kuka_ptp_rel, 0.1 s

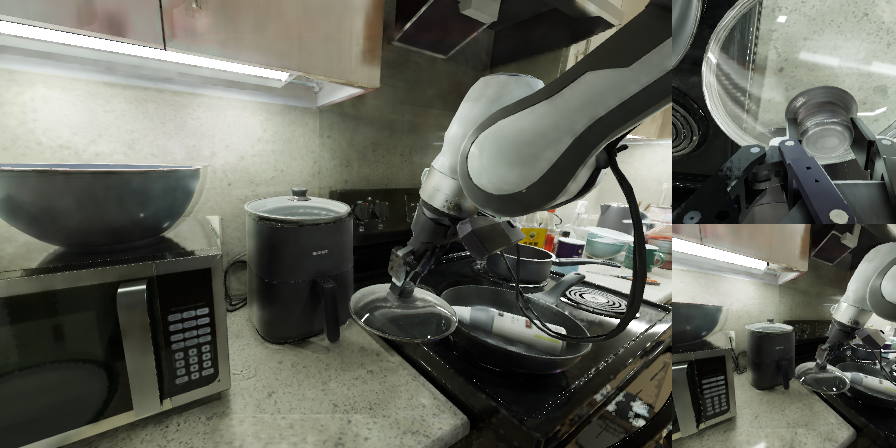R joints 3 -9 12 -143 4 155 -2, 528 138 207, 35 10 -93, -26 97 0, 41. Camera 163 451 423, 88 -42 -22, -42 -91 3

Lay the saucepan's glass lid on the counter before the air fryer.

PTP_REL {A1 1.20, A2 2.25, A3 0.78, A4 -0.66, A5 0.23, A6 2.95, A7 -1.27}
GRIP(0.1)
